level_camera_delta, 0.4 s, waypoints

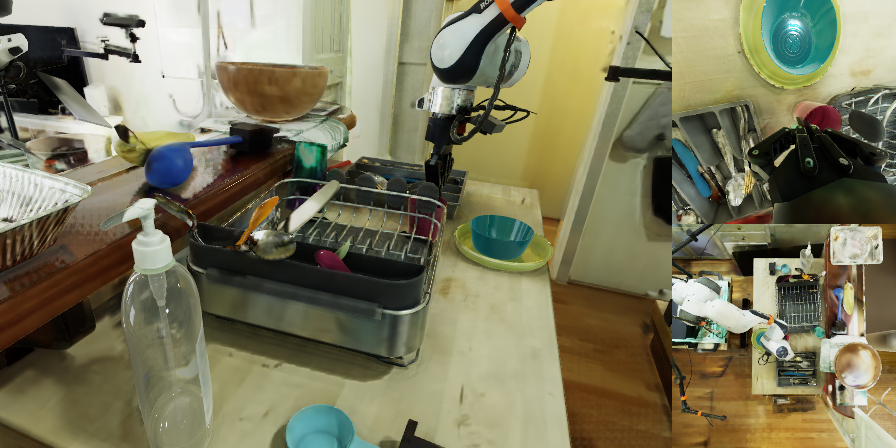R 216 327 814, -6 99 -16, -49 -17 -86, 7. Camera 407, 2 43 90, 100 -4 0

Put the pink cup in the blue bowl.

R497503501503500502493
